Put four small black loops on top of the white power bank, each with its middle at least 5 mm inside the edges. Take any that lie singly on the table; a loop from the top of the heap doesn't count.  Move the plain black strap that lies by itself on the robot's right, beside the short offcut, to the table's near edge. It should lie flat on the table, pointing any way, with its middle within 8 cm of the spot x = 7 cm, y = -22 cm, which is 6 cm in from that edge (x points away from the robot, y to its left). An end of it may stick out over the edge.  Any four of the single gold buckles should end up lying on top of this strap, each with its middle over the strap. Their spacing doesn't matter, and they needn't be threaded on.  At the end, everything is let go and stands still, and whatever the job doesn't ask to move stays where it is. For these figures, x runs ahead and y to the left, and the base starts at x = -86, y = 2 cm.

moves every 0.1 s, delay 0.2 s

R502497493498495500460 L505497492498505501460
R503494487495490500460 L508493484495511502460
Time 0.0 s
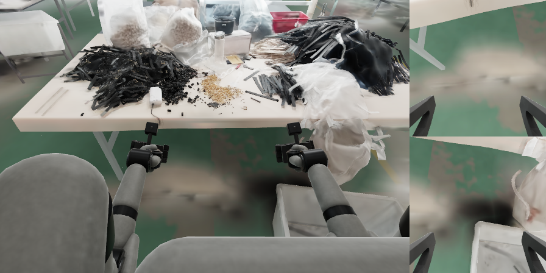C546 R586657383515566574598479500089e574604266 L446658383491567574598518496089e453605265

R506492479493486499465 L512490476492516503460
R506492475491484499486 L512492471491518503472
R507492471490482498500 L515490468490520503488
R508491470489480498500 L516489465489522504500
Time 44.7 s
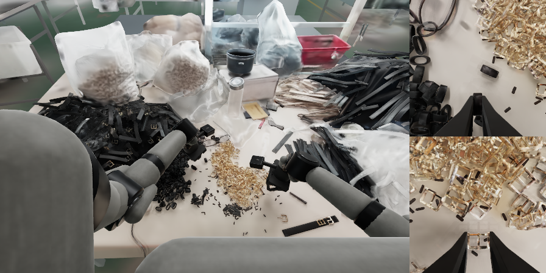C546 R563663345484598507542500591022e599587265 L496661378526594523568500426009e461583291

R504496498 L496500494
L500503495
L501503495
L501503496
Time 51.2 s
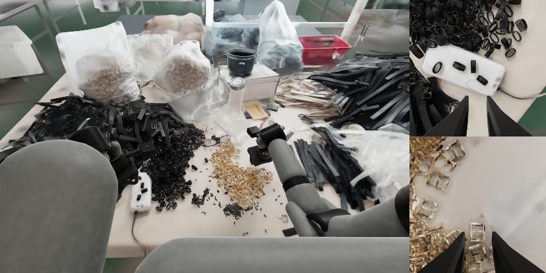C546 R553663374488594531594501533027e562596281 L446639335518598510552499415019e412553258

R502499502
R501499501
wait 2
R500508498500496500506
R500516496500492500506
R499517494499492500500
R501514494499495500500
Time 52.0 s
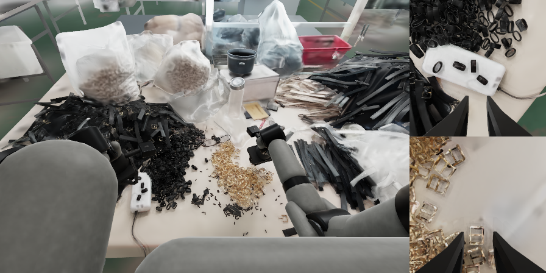C546 R553664375487594533593500536031e562596281 L446639335518598510552499415019e412553258

R499509497499497500500
R498507497
R498506497
R498505498
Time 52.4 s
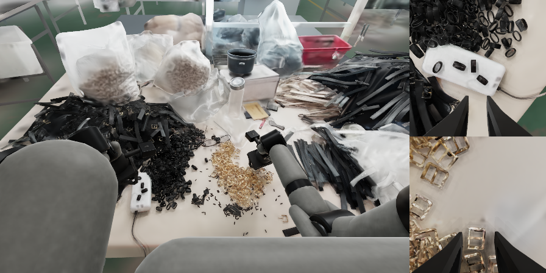C546 R553669374486594532591500541032e564596281 L446639335518598510552499415019e412553258

R500504498500499501479
R500503498500500501479
R498503497499500501489
R499503497499500500494
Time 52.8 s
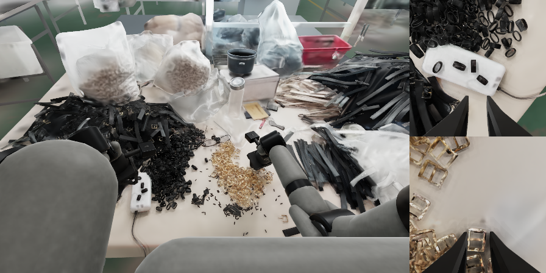C546 R553669374486594532591500542020e564596281 L446639335518598510552499415019e412553258

R500503497499500500494
R499502498499500500494
R499497498499500500504
R500492498
R500481497
R501472498
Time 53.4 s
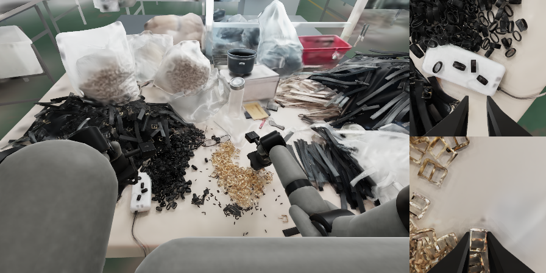C546 R553669374486594531591500541017e564596280 L446639335518598510552499415019e412553258

R504474496
R505479492
R504490494
R501499496
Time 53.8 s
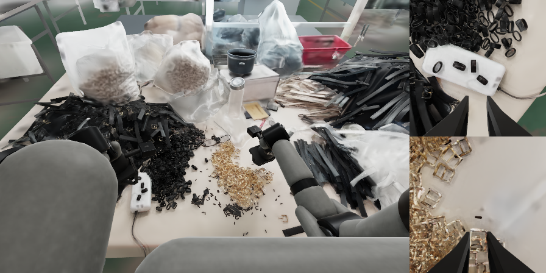C546 R554660373486594531591500541017e567597279 L446639335518598510552499415019e412553258

R498501498
R498501499
R498501499
R498500499
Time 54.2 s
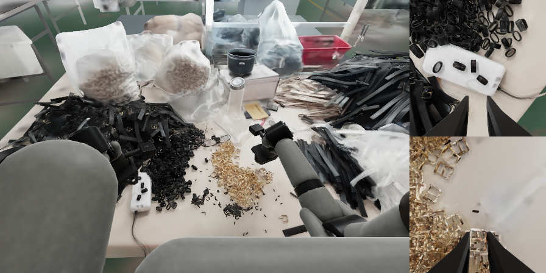C546 R555657372486594532591499541017e569597278 L446639335518598510552499415019e412553258

hold
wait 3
R505498488500492500500
R510497476499484499500
R523500461499476496500
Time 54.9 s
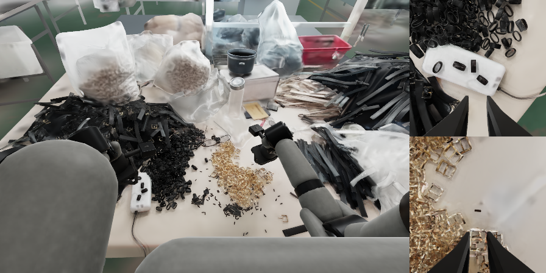C546 R554658371485594530590501543017e572597276 L446639335518598510552499415019e412553258

R528503451499470494500
R531505444498467494500
R531504443497468494500
R530502444497467494500
